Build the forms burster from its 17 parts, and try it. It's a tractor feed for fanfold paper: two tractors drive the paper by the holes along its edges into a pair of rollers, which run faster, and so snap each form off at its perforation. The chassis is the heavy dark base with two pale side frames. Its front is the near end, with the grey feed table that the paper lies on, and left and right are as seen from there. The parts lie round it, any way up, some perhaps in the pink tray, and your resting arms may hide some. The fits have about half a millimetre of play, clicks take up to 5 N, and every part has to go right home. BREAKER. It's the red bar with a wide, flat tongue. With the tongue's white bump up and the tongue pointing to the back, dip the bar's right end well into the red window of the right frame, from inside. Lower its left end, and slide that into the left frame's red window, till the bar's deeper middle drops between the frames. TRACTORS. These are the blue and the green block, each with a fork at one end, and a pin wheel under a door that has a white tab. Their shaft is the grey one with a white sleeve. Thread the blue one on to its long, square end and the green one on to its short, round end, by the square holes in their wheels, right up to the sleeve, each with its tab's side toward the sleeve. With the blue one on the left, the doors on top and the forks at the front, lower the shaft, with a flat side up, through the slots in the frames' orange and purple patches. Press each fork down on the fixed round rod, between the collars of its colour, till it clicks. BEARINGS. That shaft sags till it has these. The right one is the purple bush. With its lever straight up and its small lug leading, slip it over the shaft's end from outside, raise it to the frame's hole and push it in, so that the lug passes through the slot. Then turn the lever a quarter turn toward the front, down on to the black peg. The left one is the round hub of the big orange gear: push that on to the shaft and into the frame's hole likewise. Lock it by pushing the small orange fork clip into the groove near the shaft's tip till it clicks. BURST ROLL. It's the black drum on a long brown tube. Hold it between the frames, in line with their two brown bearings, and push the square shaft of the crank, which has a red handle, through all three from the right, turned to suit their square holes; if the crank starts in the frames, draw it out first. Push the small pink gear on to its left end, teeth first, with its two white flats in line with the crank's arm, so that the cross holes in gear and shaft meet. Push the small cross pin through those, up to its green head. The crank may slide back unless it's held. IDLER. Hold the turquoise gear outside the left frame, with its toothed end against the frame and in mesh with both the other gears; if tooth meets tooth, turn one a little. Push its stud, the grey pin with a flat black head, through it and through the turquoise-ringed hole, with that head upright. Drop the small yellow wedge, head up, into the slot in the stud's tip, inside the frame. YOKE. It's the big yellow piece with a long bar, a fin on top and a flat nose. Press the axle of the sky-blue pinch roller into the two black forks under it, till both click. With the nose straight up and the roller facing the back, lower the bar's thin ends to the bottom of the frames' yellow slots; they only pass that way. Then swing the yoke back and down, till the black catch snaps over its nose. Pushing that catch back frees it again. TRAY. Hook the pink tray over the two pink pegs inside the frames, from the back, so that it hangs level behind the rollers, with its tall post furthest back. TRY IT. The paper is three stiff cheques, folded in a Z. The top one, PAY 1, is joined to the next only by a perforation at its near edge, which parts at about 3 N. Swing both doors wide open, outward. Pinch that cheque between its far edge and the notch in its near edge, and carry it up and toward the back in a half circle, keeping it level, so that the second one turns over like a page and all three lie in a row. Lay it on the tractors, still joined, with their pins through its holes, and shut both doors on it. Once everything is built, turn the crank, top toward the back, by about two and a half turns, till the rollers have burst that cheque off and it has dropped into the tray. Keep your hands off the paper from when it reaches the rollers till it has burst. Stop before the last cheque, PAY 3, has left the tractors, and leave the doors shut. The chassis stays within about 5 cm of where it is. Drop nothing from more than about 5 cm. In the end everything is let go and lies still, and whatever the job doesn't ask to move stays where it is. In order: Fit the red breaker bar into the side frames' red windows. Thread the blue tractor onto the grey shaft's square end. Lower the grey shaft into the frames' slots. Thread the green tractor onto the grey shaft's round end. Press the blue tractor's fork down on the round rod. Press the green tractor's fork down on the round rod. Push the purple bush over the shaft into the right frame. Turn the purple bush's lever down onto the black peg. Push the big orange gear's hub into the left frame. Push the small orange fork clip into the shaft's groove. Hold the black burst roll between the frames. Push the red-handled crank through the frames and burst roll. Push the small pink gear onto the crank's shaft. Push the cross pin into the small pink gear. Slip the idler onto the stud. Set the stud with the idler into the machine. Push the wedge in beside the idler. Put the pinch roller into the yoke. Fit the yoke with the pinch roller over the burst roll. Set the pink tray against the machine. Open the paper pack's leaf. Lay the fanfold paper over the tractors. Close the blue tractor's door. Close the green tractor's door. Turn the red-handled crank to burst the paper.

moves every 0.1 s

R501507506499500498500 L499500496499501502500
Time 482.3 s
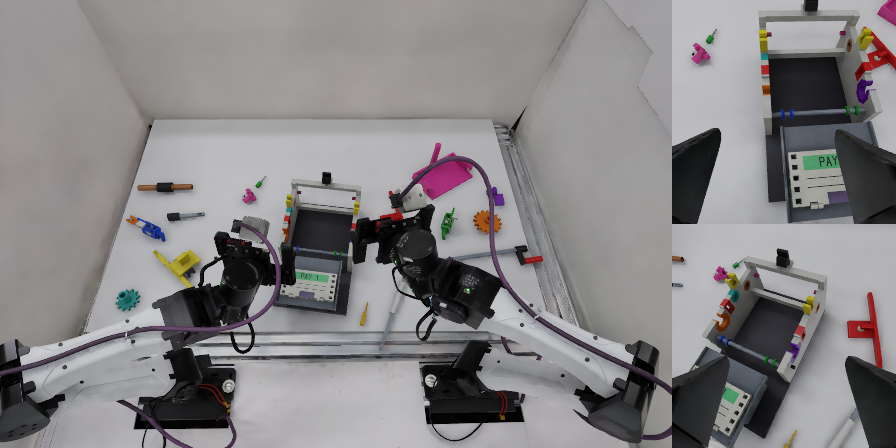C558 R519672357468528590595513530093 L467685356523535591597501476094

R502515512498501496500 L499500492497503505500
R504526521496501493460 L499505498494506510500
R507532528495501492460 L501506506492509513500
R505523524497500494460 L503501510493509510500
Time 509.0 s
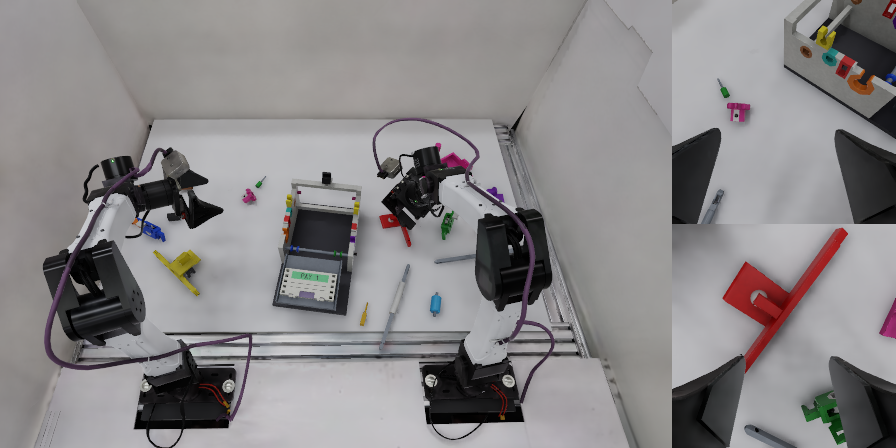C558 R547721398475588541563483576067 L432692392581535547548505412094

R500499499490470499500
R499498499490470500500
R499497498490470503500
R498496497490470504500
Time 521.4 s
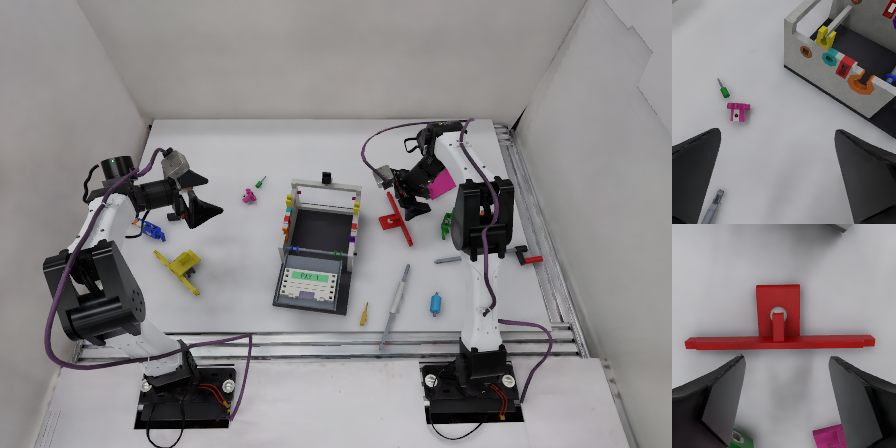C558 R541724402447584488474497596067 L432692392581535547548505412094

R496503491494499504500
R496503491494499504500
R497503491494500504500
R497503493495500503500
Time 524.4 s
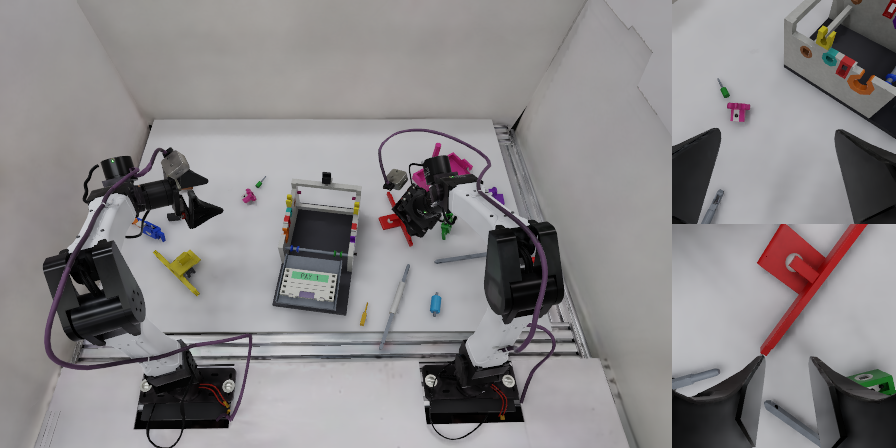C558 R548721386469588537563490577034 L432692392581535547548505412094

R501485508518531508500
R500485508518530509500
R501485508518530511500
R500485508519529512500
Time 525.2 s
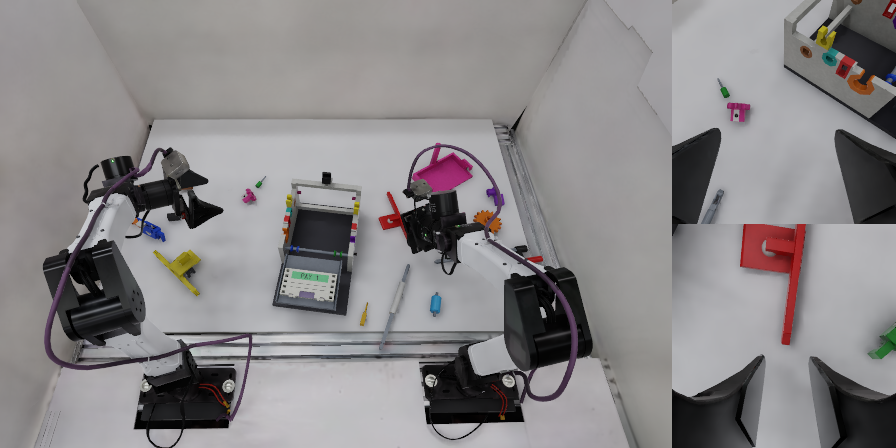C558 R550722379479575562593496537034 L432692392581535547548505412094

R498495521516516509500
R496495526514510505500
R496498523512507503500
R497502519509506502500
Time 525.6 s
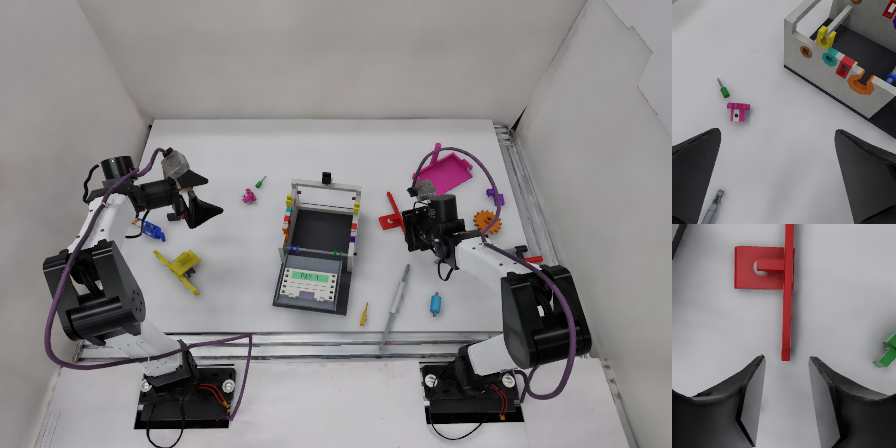C558 R549724382480570568595498530034 L432692392581535547548505412094

R498502516508505501500
R499502515508505501500
R499502514508505500500
R499501513508504500500
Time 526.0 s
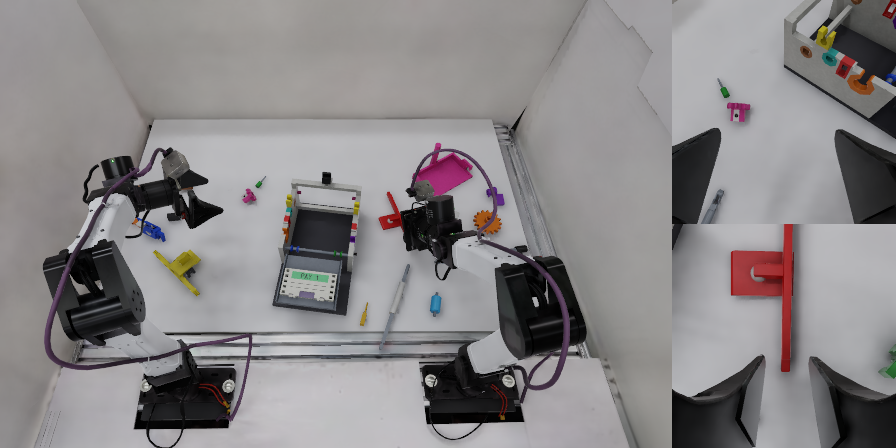C558 R549726384480570569596499529034 L432692392581535547548505412094

R499498512508504500500
R500496510508504500500
R500494509508504500500
R500495508507504500500
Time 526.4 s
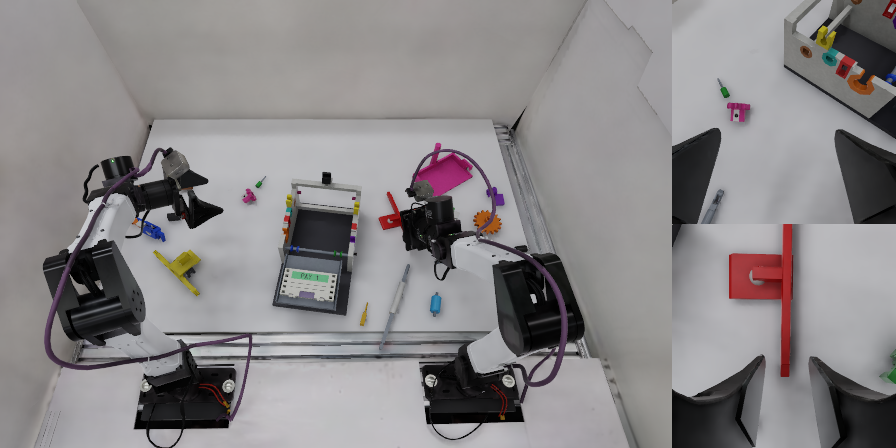C558 R548727385480569569596499529034 L432692392581535547548505412094

R500495508507504500500
R500494508507503500500
R500493508506503501500
R500493508505502501500
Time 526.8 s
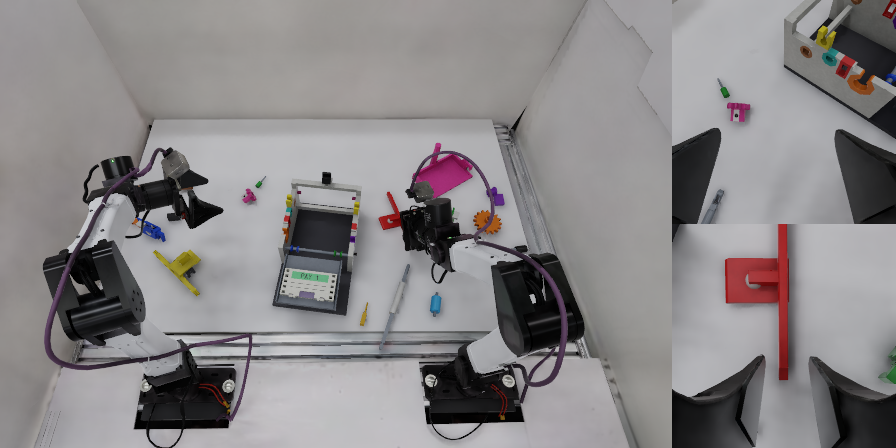C558 R549727386482567572597497526034 L432692392581535547548505412094

R499494506504501501500
R499496503
hold
hold
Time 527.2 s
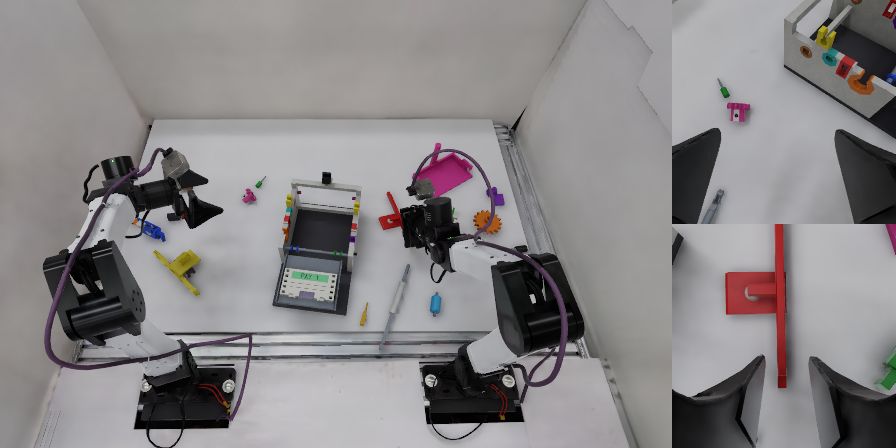C558 R549725387483564575597497525034 L432692392581535547548505412094

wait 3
R497504503498499502500
R495508507498499504500
R494512511497499505500
R492512514498499506500
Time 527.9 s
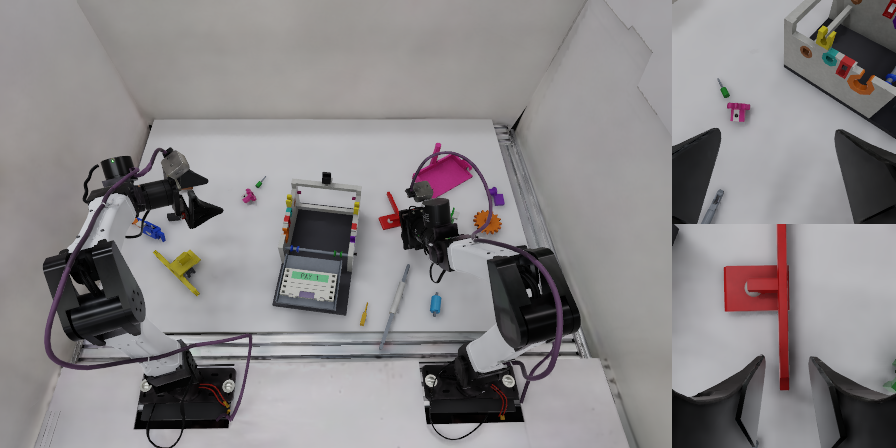C558 R548729387482567572597499525034 L432692392581535547548505412094

R492505514500499506500
R493497518503499505500
R494494520504499504500
R495495521504500503500
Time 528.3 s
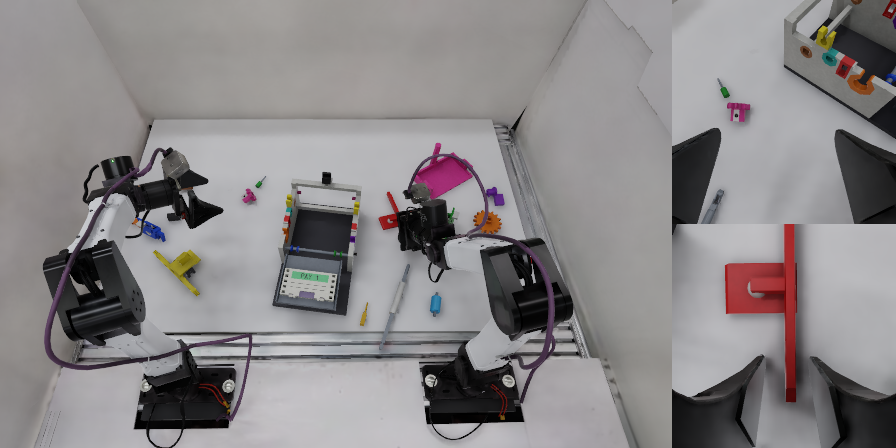C558 R546732388480567571597502526034 L432692392581535547548505412094

R496498520503500503500
R496498519503500503500
R496499518502500502500
R497500515
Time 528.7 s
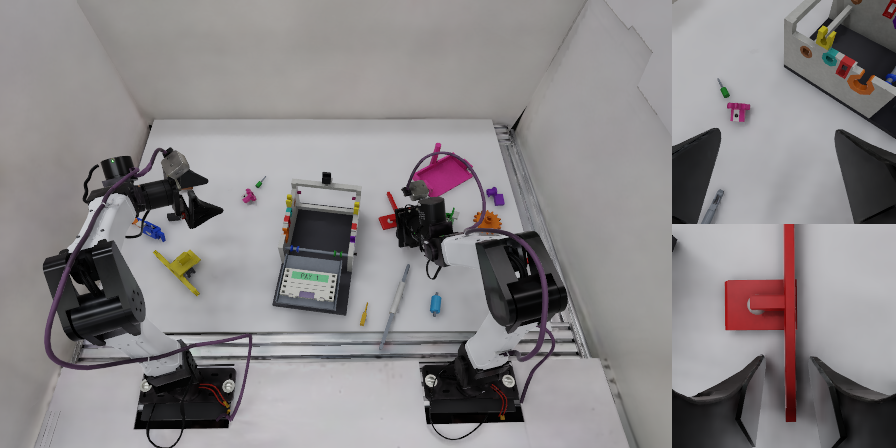C558 R546733391479566573597502526034 L432692392581535547548505412094

R498500511
R499500508
R499500507
R499500506
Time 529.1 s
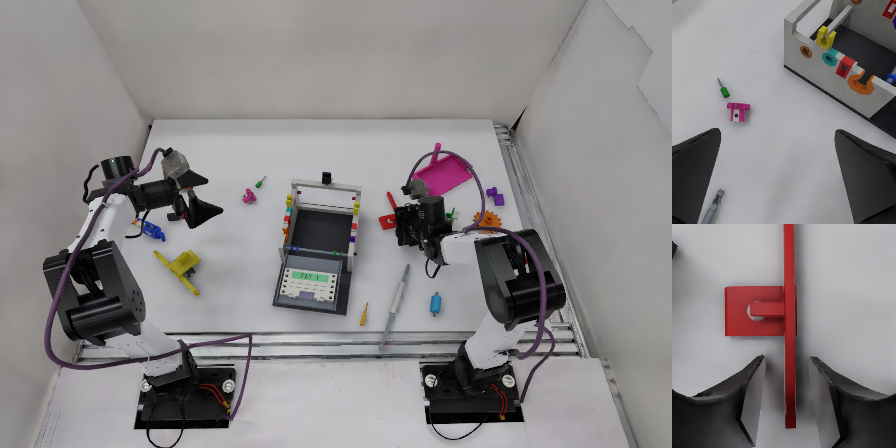C558 R545733392479565573597502526034 L432692392581535547548505412094

R499500506
R499500505
R500500503
hold
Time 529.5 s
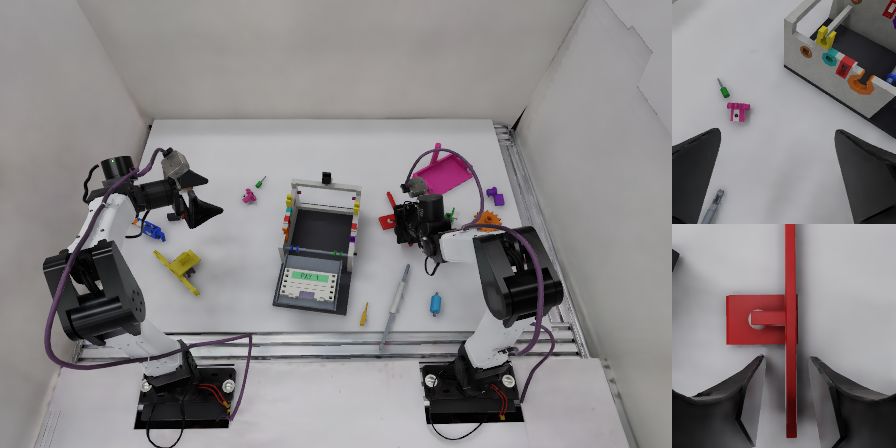C558 R545733394478565573596503526034 L432692392581535547548505412094

hold
hold
R501500499500500500466
R501500499500500500466
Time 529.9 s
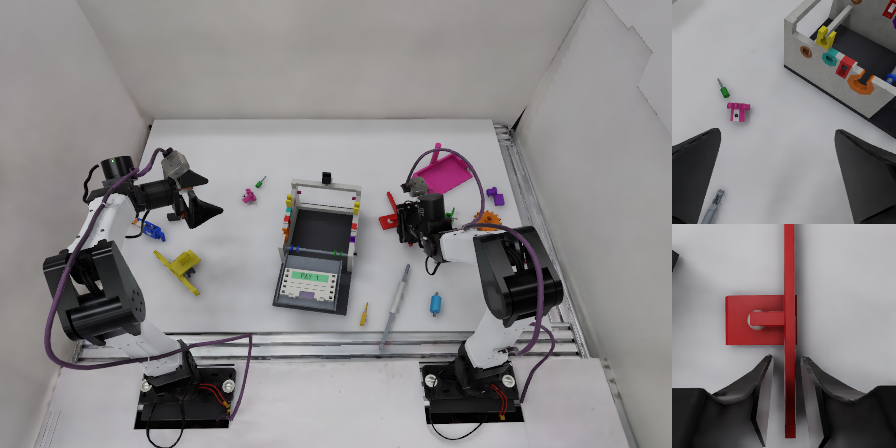C558 R545733394478565573596503526022 L432692392581535547548505412094

R501500499500500500479
R500500499500500500493
R500500499500500500493
R500500499500500500493
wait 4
R500491500 L506498501507502504500
R500482500 L512496502514505507500
R500467500 L516494503520506510460
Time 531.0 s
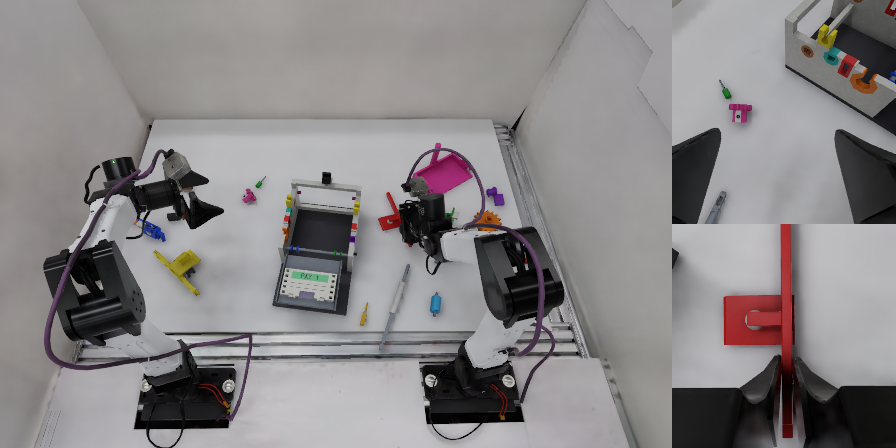C558 R545732393478566572596504526008 L433692392582534547547509412089

R500453503 L519490503524508512460
R499454506 L515487504522506511460
R497452506503500502493 L511486505522505511482
R496456502500500503493 L510488505520504510487
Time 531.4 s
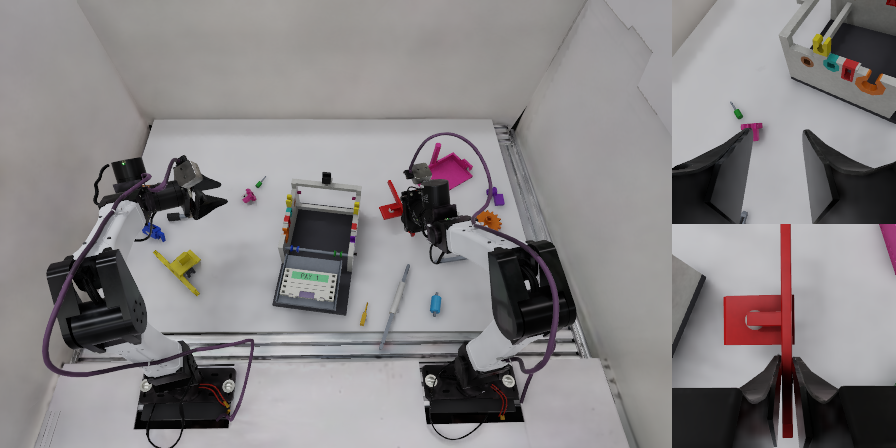C558 R545720394478565573596504526008 L437690392582532547539528412041

R495455500499500503493 L512490503520504510500
R484452504500499510493 L515488503522505510500
R474453505501499516493 L516486502524505511500
R474465503500499517493 L513486503522504510500
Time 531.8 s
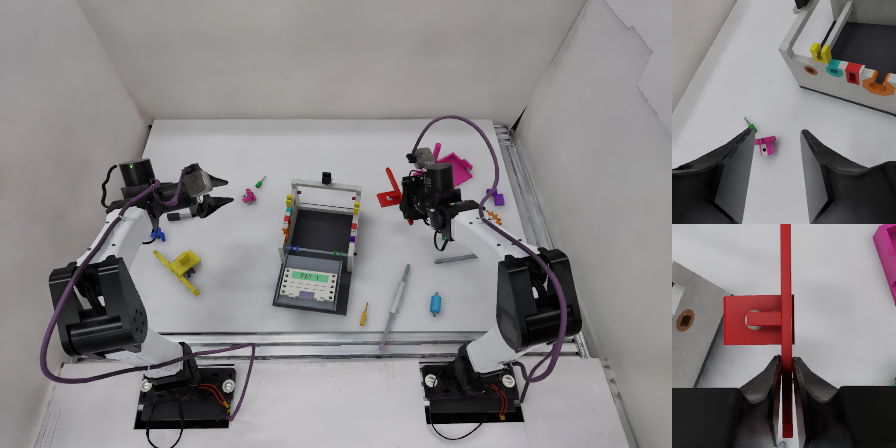C558 R542709396474564573596509526008 L441689392583531547532542415039

R467468502499498520493 L514484502524504510500
R461466503498497524493 L515482502526504510500
R454461505498496527493 L518481500528505511500
R451459506498495529493 L520478499530505511500
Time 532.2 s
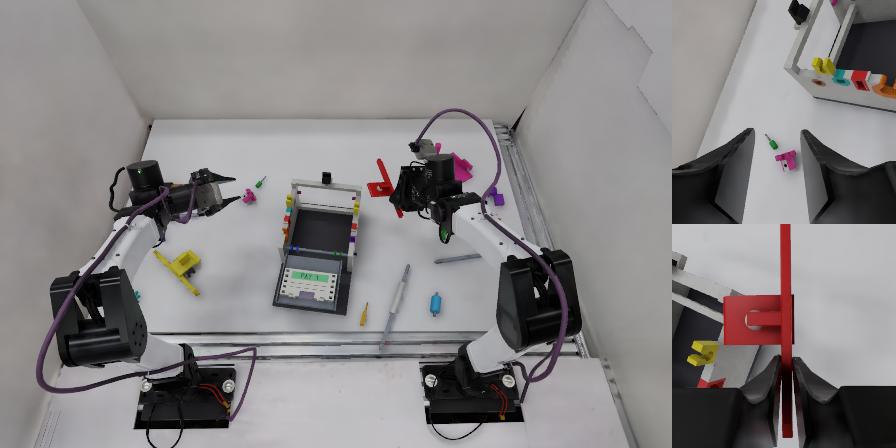C558 R534701397461559571592532524008 L447686391584527548522563425039

R449463504496493529493 L520475499531505511500
R449466502495492529493 L520475497532504510500
R450464502495492530493 L520474496532504510500
R450460501495491530493 L520474495532504509500
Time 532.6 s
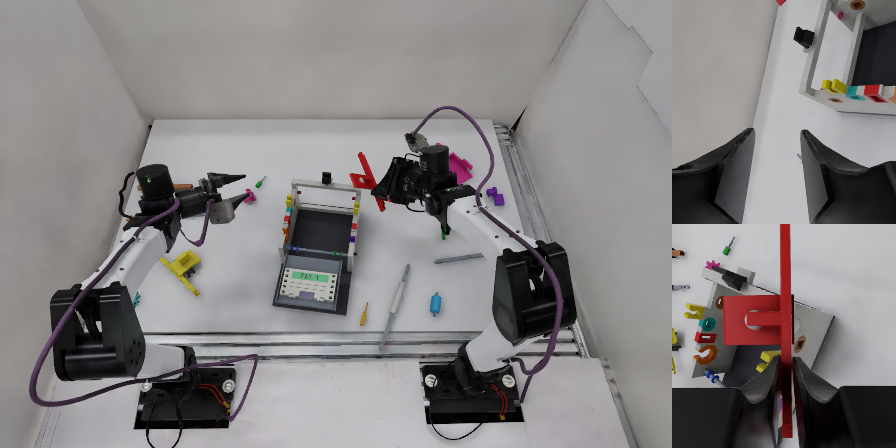C558 R522696397444553564580556523008 L454681389586521547512581443039

R451457499495490529493 L520472494533503508500
R452456498495489529493 L520472493533503508500
R454456494494488528493 L521472491533502507500
R456458492493487527493 L522469490533502506500
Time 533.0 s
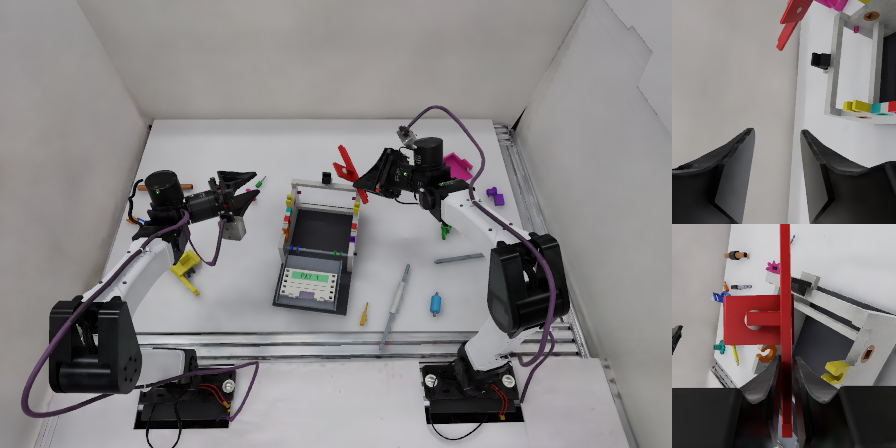C558 R511688397429542556562576521008 L461675386588513546504594466039

R459458489492486526493 L529472495530501505500
R461458487491485525493 L535474501527500503500
R463458485490484524493 L525481505519498502500
R465459483489483523493 L511489507512496501500
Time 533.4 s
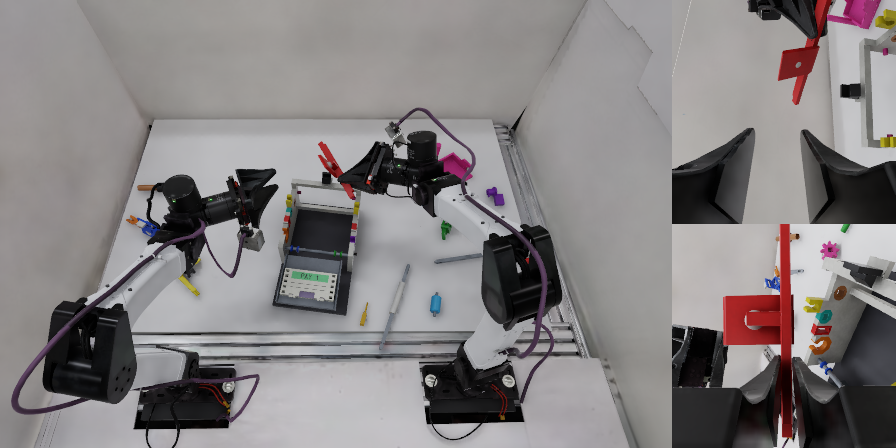C558 R501680394415532543541590515008 L472668383591506542500599487039

R468460481489481521493 L498496509507494501500
R471462478488480520493 L496498508504494500500
R474464476487479518493 L496499507503495500500
R477467475488480517493 L496500507503496500500
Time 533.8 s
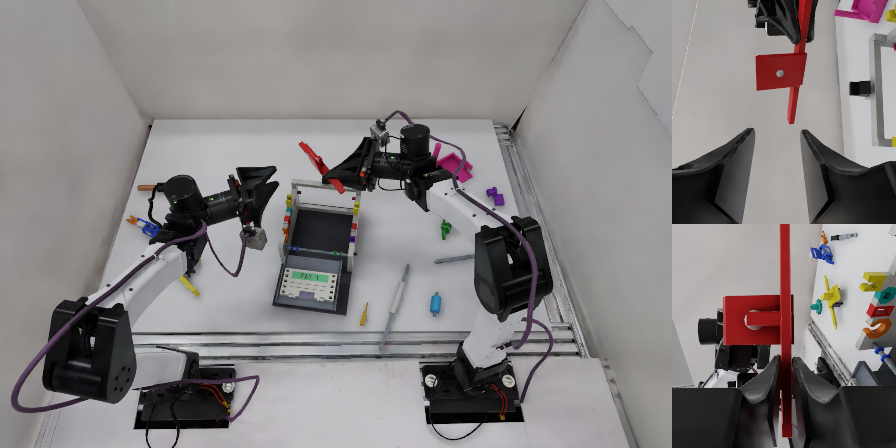C558 R494673390406521526523597505008 L472667384589504544500600491039

R482473479492483513493 L497502505502497500500
R485476481493484510493 L498503503
R487478482494485509493 L499502501
R488479483494485508493
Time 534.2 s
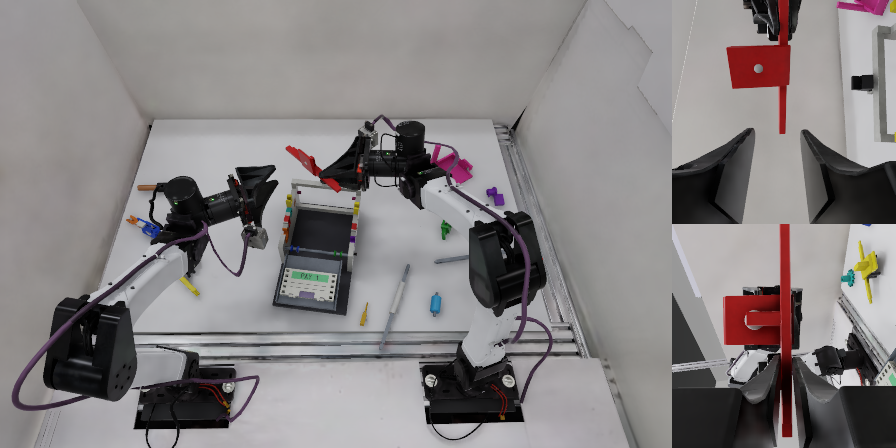C558 R491668385402514512514599495008 L472668385588504546500600493039

R490484485496488506493
R491490486497489505493
R492494487498490505493
R492497487498489504493
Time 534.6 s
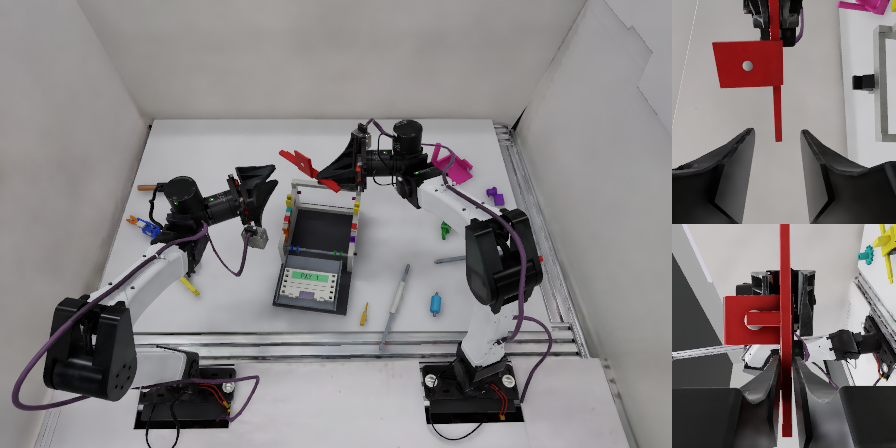C558 R490667383401511505510599490008 L472668385588504547500600493039

R492501487497489504493
R493502488497490503493
R494500490499492503493
R495498492501494502493
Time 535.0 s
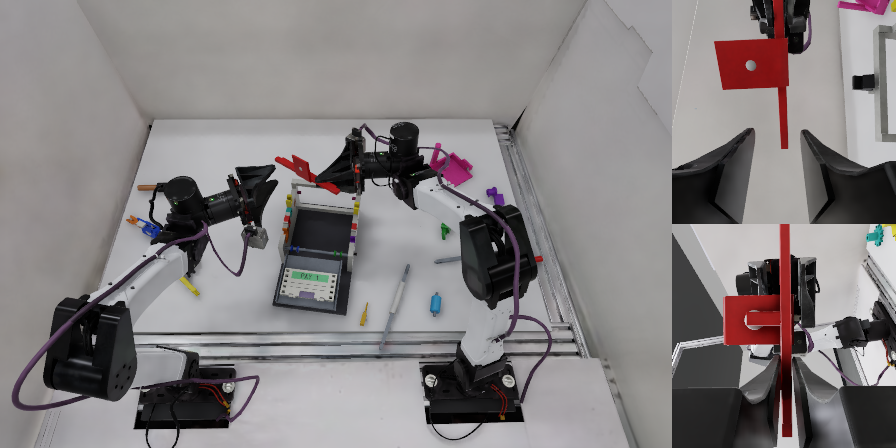C558 R489667381400508497509599485008 L472668385588504547500600493039

R495498493502496502493
R495499494503497502493
R495499495503497501493
R495501496502498501493
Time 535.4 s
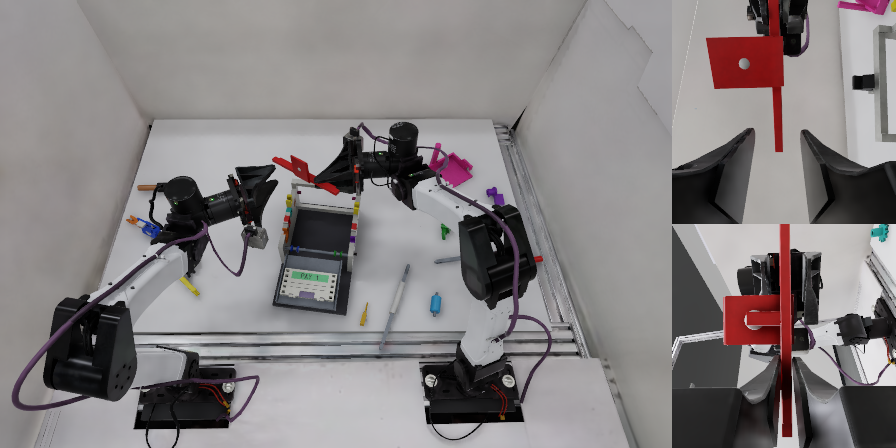C558 R488667379400507495508599487008 L472668385588504547500600493039

R497502498
hold
hold
hold
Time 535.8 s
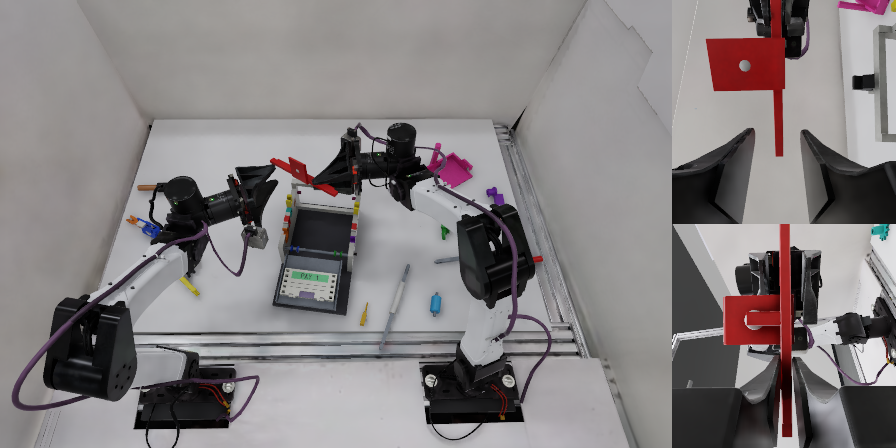C558 R487667379400506494507599488008 L472668385588504547500600493039

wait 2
L502501502
L504501503
L506501504501501499500
L506500505
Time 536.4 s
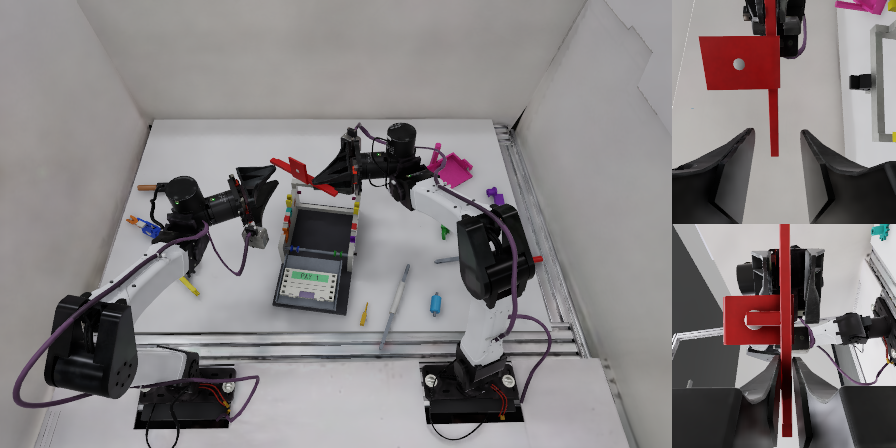C558 R487667379400506494507599488008 L472669385588504546500600492039

L508498505
L510495503
L512492503503501499500
L512491504503501498500
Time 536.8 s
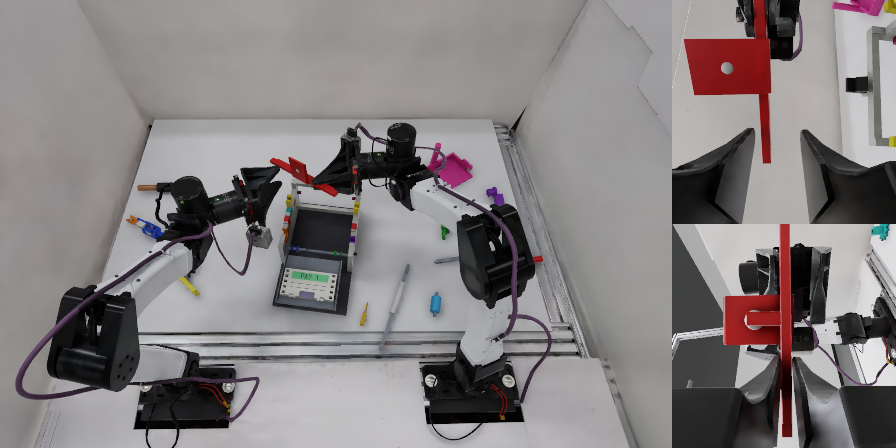C558 R487667379400506494507599488008 L474671386589505546499600491039

L512490505503500498500
L512489506503500498500
L510486505503500498500
L510485505503500498500
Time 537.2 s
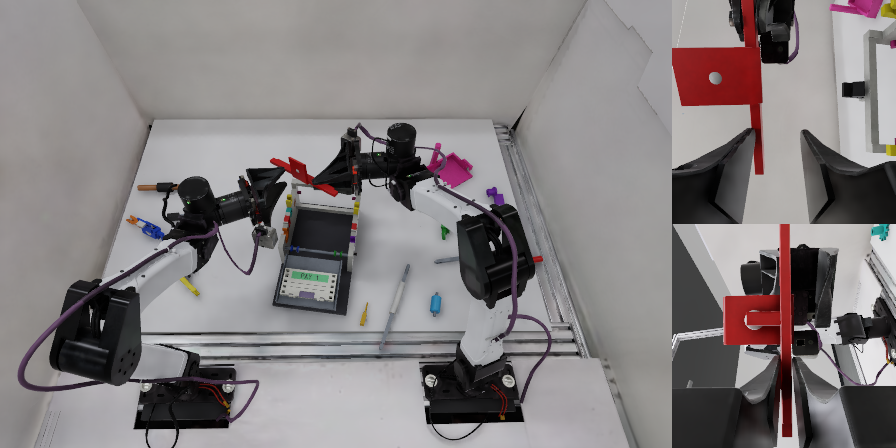C558 R487667379400506494507599488008 L476672387589505546499600491039

L510484506503500498500
L510485505503500498500
L510486505503500498500
L511486506503500498500
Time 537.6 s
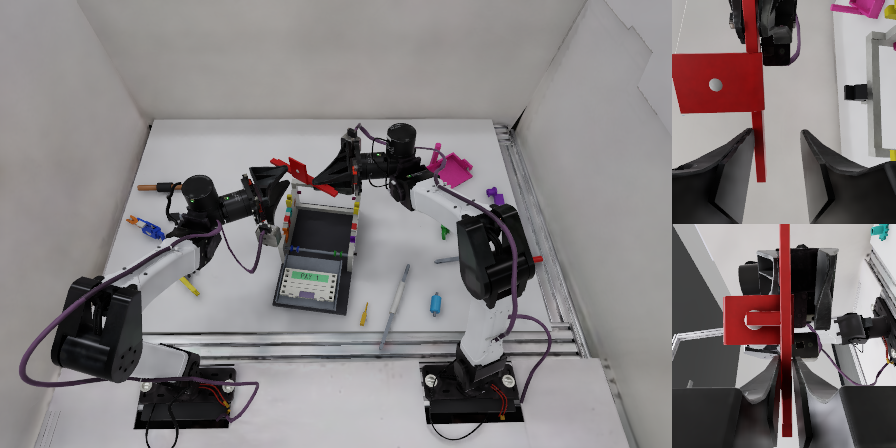C558 R487667379400507494507599488008 L477672388589505546499600491039

L510485505503501498500
L508484504503501498500
L505484503503500498500
L504485502503500498500
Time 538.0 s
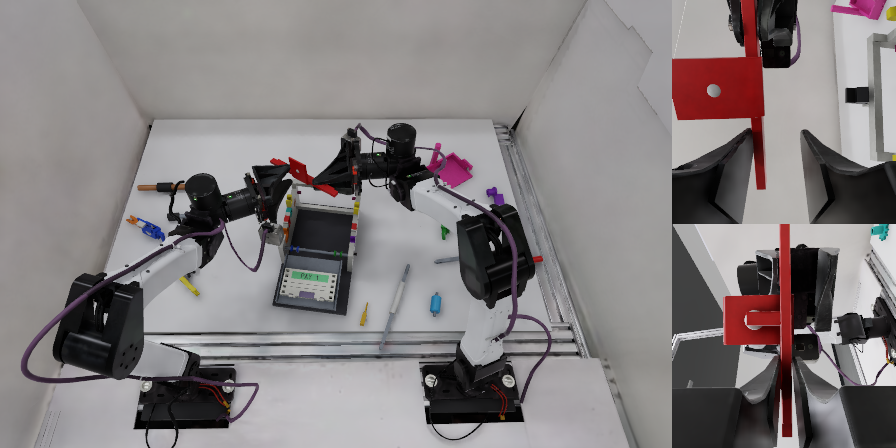C558 R487667379400507494507599488008 L479672389589505546499600491039

L504485502503500498500
L505485502503501498500
L504487501503501498500
L503492501
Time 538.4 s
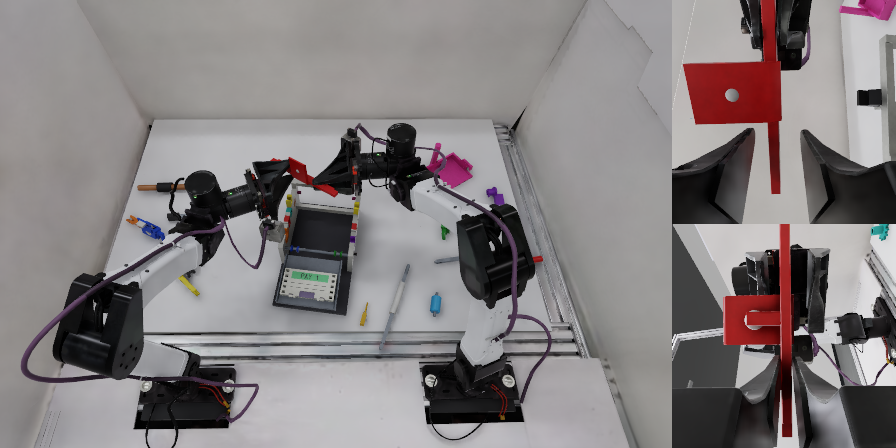C558 R487667379400507494507599488008 L480669389589503546500600494039

L501498500
hold
hold
hold
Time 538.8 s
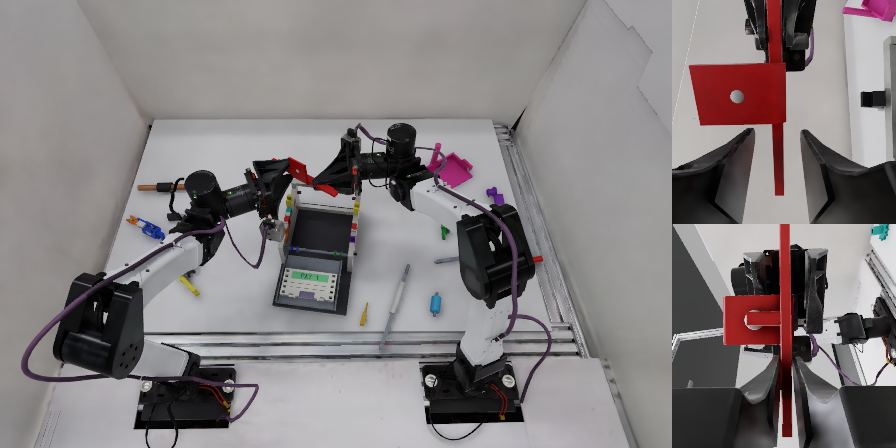C558 R487667379400507494507599488008 L480668389589502546501600494039

L500501500500500500461
L500501500500500500461
L500501500500500500476
L500499499501500500494
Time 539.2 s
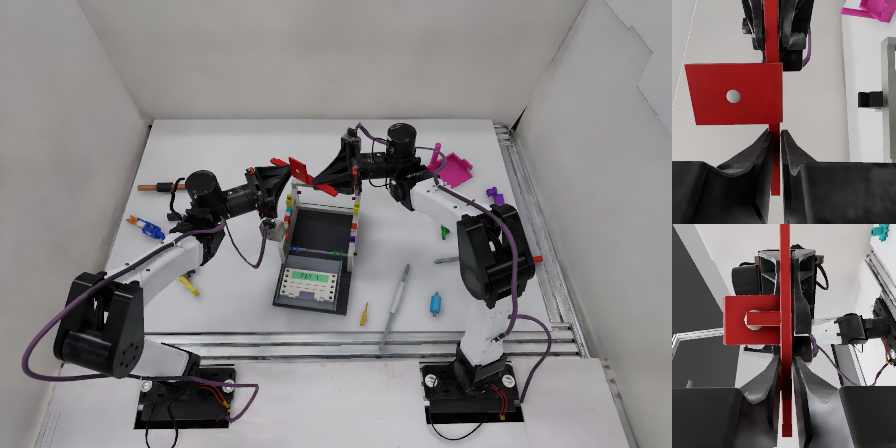C558 R487667379400506494507599488008 L480669389589503546501600493008

L500499499501500500494
L500499499501500500494
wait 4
R500500500500500500515
R500500500500500500515
R500500500500500500514
hold
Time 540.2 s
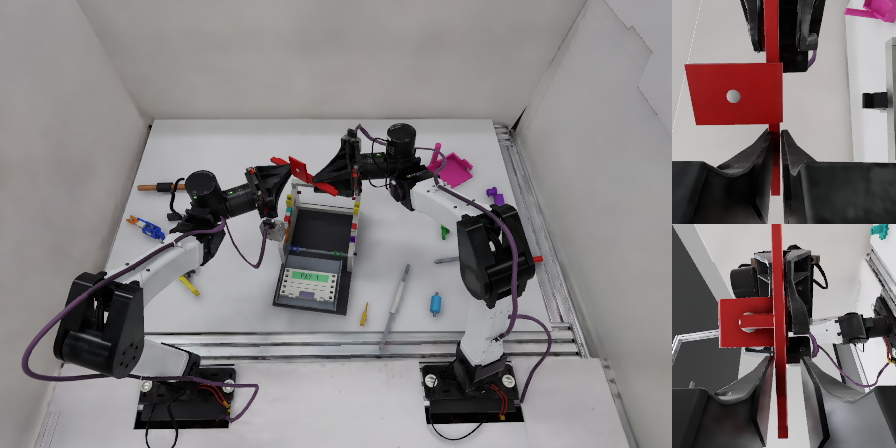C558 R487667379400507494508599487021 L480668389589501546501600495008

L499503500
L499503500
L499503500
R507499500 L499503500
R515499501 L499503500
R521499501 L499503500
R526496500 L499503500
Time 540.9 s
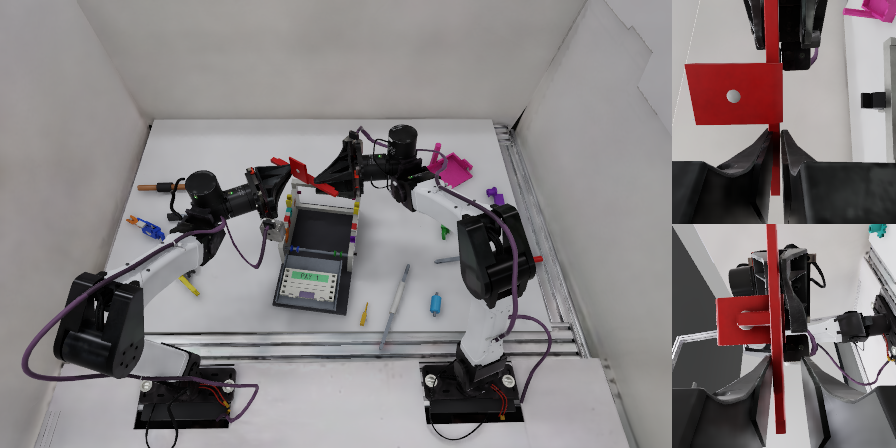C558 R489668379400507494508599485022 L480668389589502546501600494008

R531494500
R532493499503498500500
R533494496509500500500
R534495495515503500500
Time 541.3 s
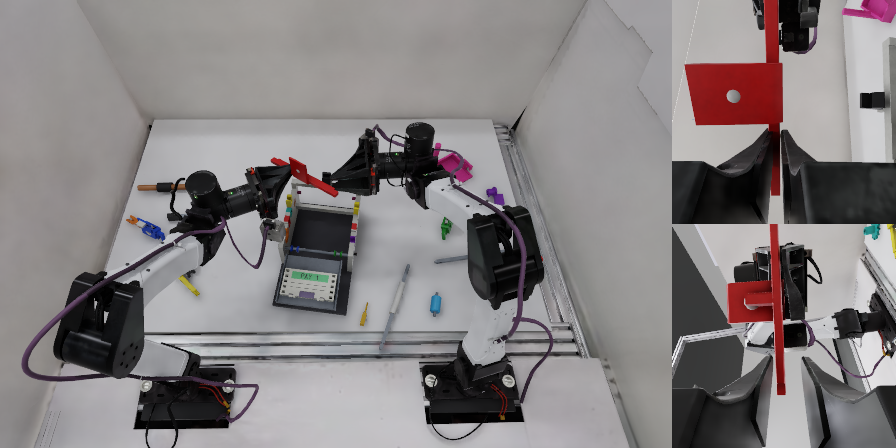C558 R498668381400508497508599486022 L480668389589502546501600494008

R533497494521506499500 L500491500
R530499494525508499500 L501482500
R526502496528508497500 L503480509493498501494
R525505498529510496500 L505475518489496502494
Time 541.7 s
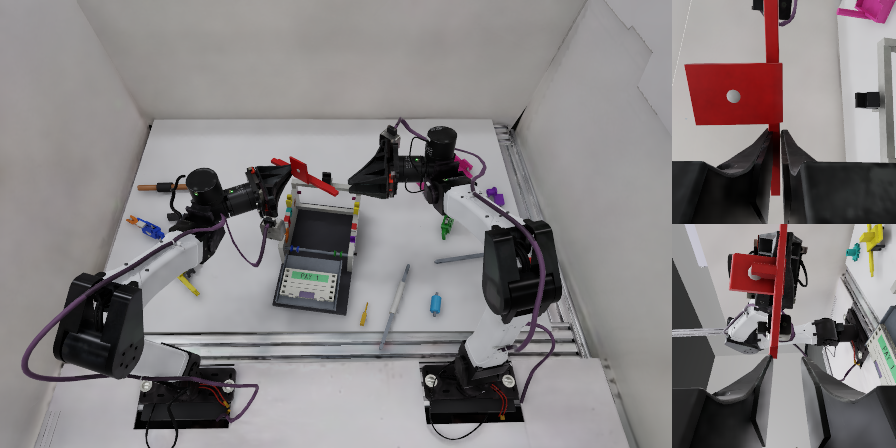C558 R506668380401509506509599506022 L480667390589505546500600490008

R524507501529511494500 L508480524483494503494
R525510502529512493500 L511497526477494505494
R525511503529512492500 L512520525470493506494
R525512503529512491500 L511534524466492508494
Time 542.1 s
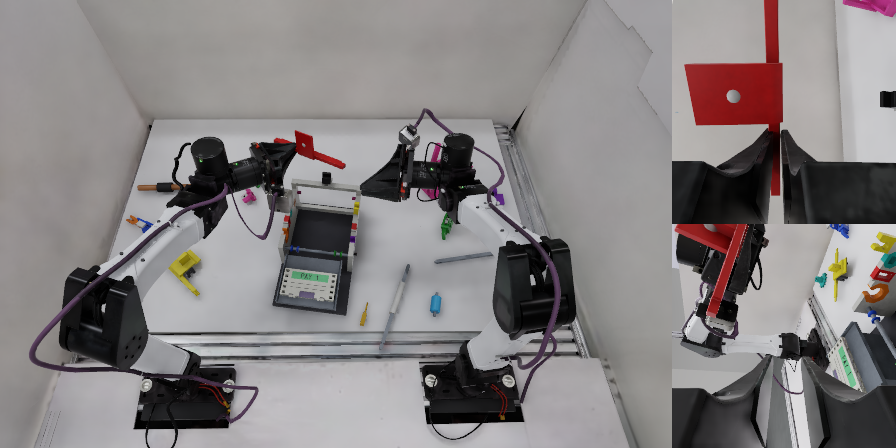C558 R513670379403512519517594529022 L483662398585515550497597477008

R526513503528512490500 L509537519466491509494
R526513503528512489500 L508532514468492509494
R526514503528511488500 L507530509469492510494
R527515503528511487500 L506531505470492511494
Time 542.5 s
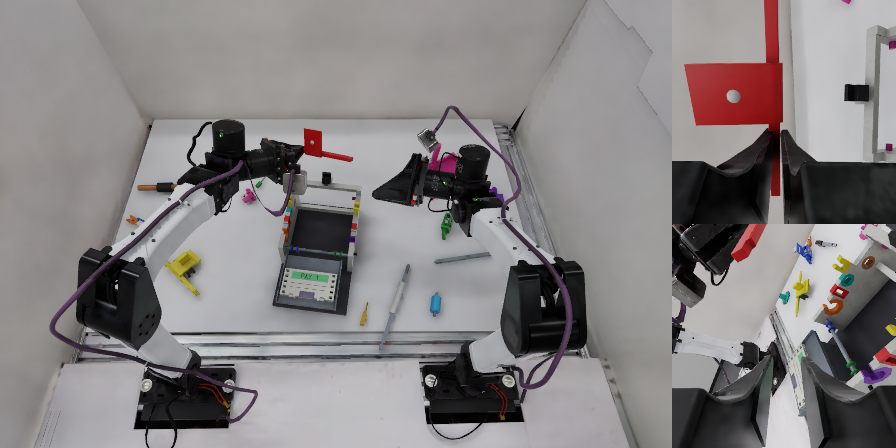C558 R521674379407515533530583548022 L485670404579536550492587451008

R527516503527510485500 L504533500470491512494
R528517503526510484500 L503534496470491512494
R528517502526510483500 L501533492471491513494
R529519501525509482500 L499532489471492514494
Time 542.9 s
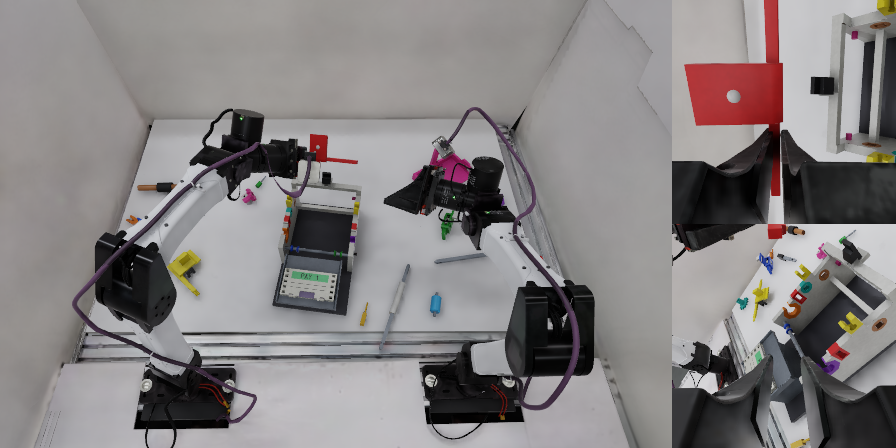C558 R528678378413518545545565561022 L486679405570556544487571431008

R530520501524509481500 L497530484472492515494
R531519501524509480500 L495529480472492516494
R531521500523508479500 L493529475473492517494
R531521499522508479500 L491527472473493518494
